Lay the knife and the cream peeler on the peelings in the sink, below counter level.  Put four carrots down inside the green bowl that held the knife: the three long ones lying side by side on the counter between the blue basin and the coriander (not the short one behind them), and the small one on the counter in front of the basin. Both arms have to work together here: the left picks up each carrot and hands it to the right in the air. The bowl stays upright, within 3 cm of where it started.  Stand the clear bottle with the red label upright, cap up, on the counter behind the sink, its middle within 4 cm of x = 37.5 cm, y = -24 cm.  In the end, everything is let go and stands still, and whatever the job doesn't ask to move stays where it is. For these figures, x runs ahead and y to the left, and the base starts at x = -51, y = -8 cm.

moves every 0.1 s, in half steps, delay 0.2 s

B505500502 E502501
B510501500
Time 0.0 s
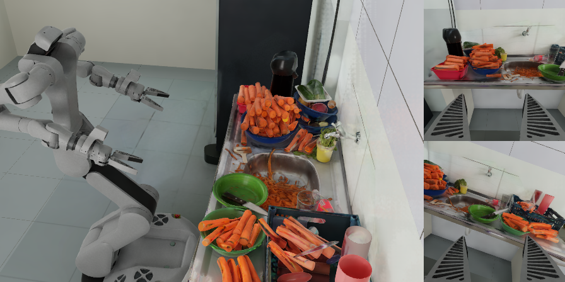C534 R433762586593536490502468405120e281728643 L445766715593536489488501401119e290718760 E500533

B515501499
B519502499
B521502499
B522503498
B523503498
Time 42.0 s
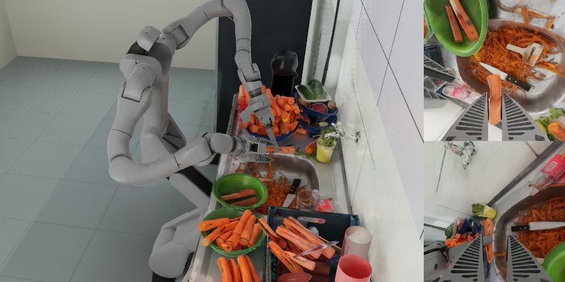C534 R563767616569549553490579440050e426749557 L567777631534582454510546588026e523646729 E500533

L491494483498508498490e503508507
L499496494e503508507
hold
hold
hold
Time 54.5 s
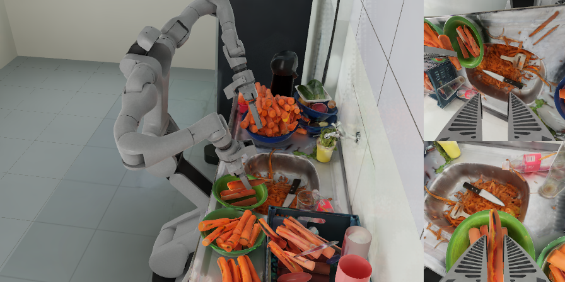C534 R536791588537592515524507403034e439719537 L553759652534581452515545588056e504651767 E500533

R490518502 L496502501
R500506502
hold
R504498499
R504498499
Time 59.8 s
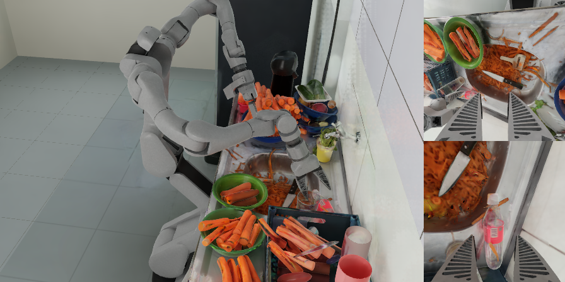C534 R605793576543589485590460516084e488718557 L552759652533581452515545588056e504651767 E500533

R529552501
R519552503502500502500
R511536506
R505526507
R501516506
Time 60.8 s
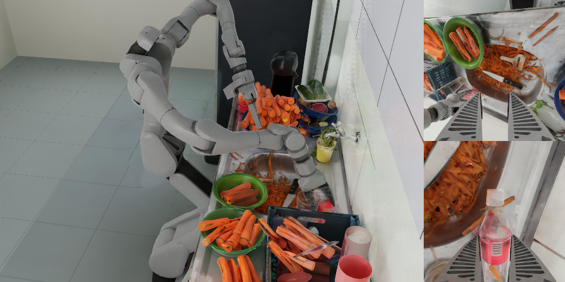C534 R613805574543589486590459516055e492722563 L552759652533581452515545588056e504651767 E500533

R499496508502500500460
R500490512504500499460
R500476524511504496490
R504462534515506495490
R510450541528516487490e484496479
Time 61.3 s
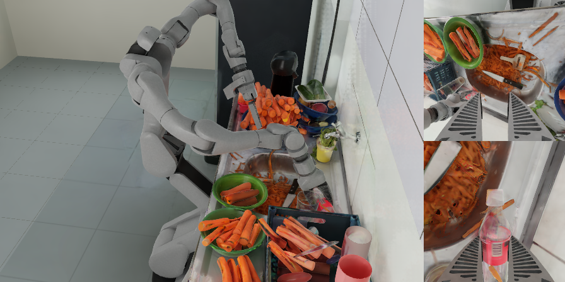C534 R612803577544589489590458514055e491722562 L552759652533581452515545588056e504651767 E500533

R515438546543524480490
R517440527552532474490
R515454516556538473490
R508472509556542475490
R506478509558542475490
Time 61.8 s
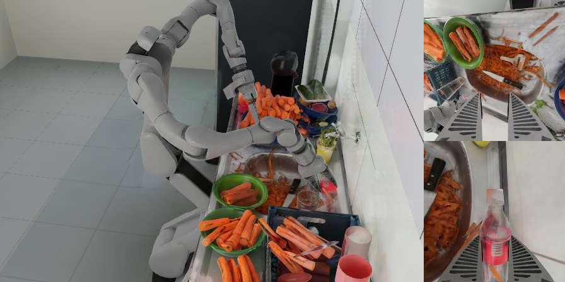C534 R618786588561579511578443474055e483726558 L552759652533581452515545588056e504651767 E500533

R501484506558540475490
R497490505556540475490e427592532
R492498501557540477490e426598552
R485510509561540478490
R488506502561540477490
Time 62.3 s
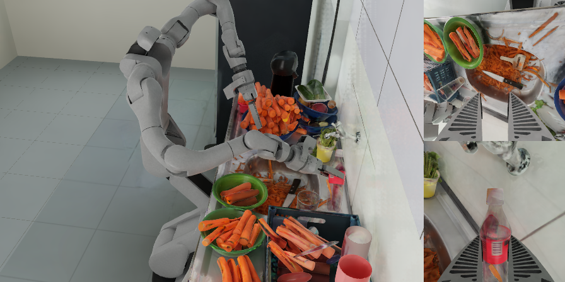C534 R623773587585550518543455422055e468743562 L552759652533581452515545588056e504651767 E500533

R489500498558538475490
R489502496549532479490
R491500496541528482490
R495498493528520487490
R495496497517512491490
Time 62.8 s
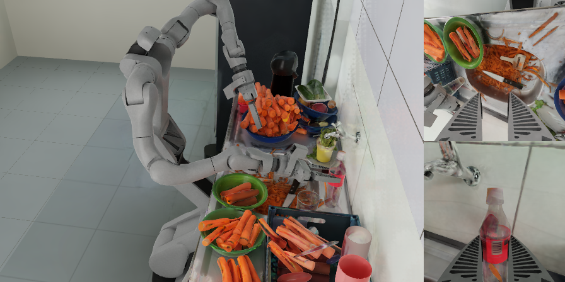C534 R622771583597525505508492401054e455760578 L552759652533581452515545588056e504651767 E500533

R499494494508506497490
R499496496
R501494494
R501494496
R501494496
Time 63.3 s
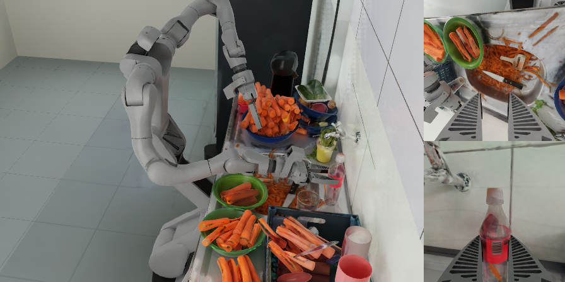C534 R621772583598522502502499400054e452763584 L552759652533581452515545588056e504651767 E500533

R500496498
R500496498
hold
hold
hold
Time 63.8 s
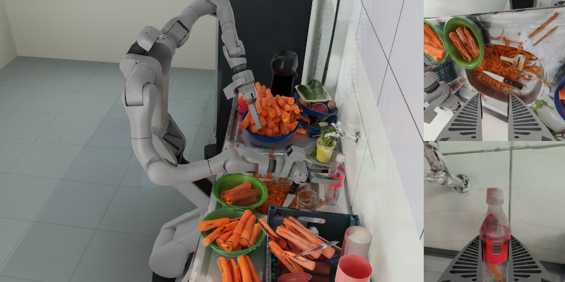C534 R621771583598522502502499400054e452763584 L552759652533581452515545588056e504651767 E500533

R500504500
R500508500500500498490
R500516500
R498522502499500496490
R499522506
R499520508
R499514508
R499510506498498498490
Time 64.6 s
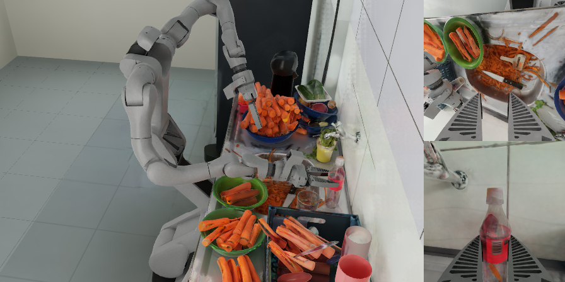C534 R621775582598520501501499400054e451763585 L552759652533581452515545588056e504651767 E500533

R497506507498498498533
R495504507500498500533
R497502507500498500529
R499502504500498500506
R491502504
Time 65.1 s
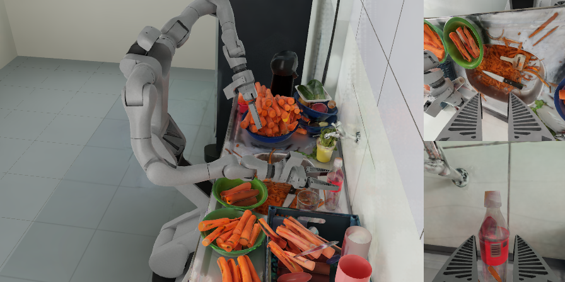C534 R621776582598519501502499400085e450764585 L552759652533581452515545588056e504651767 E500533

R480500502
R455494500
R435494500
R421498502
R417500503
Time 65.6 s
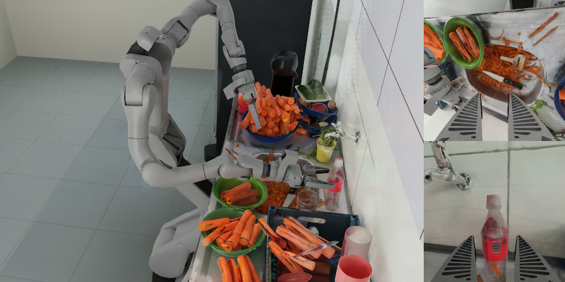C534 R613773583598518502502499400085e444764584 L552759652533581452515545588056e504651767 E500533

R438504503e440502503
R458508504e459502508
R479508506
R492506503
hold
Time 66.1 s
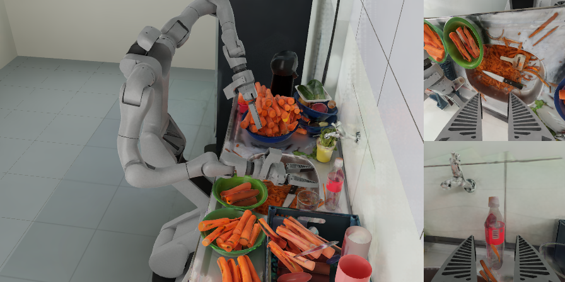C534 R600772583598519502502499400085e431765582 L552759652533581452515545588056e504651767 E500533

hold
hold
hold
hold
hold
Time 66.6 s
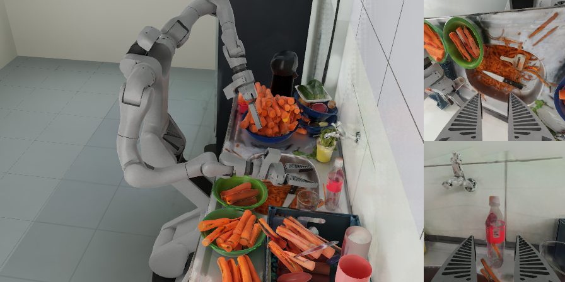C534 R600772583598519502502499400085e431765582 L552759652533581452515545588056e504651767 E500533

hold
hold
hold
hold
hold
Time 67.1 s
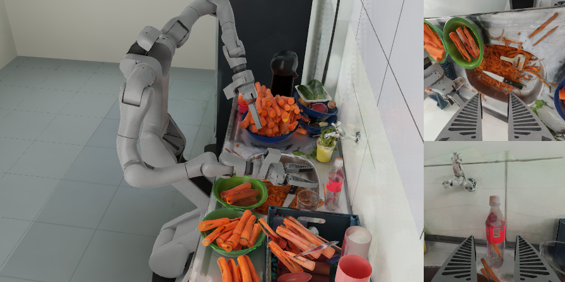C534 R600772583598519502502499400085e431765582 L552759652533581452515545588056e504651767 E500533

hold
hold
hold
hold
hold
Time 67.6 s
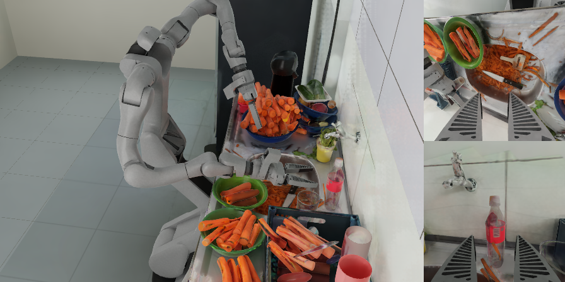C534 R600772583598519502502499400085e431765582 L552759652533581452515545588056e504651767 E500533

done
